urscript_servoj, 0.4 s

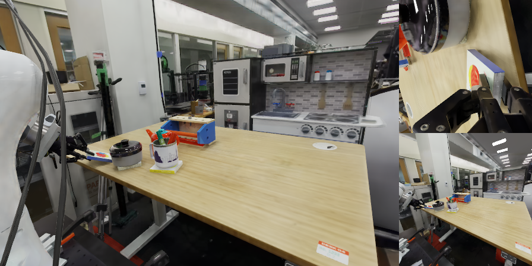R joints 92 31 -29 -127 -60 140 52, 362 407 45, 69 -28 -66, -61 27 -75, 20. Camera -20 -415 348, 79 55 -29, 55 -83 -6
servoj([1.6141, 0.5471, -0.5134, -2.2174, -1.0506, 2.4356, 0.9003])
rq_move(197)

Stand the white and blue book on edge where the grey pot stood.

servoj([1.6187, 0.3637, -0.5372, -2.2941, -1.0427, 2.3842, 0.7789])
rq_move(255)
